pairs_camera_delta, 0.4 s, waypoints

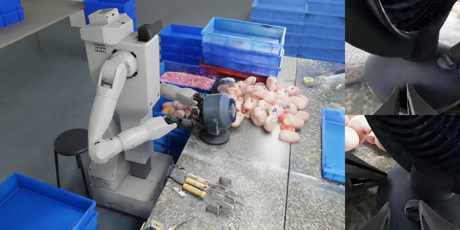R 184 65 1873, 92 12 37, 24 56 -79, 35. L 246 47 1932, 33 70 -64, -94 21 -26, 9. Camera 1166, 0 -83 -56

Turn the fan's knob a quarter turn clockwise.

R: position x=+10 y=+11 z=-4 rotation rx=-0.6 ry=-5.9 rz=-5.2 grip=+1 | L: position x=-3 y=+13 z=+12 rotation rx=+1.7 ry=-1.3 rz=+1.0 grip=+1
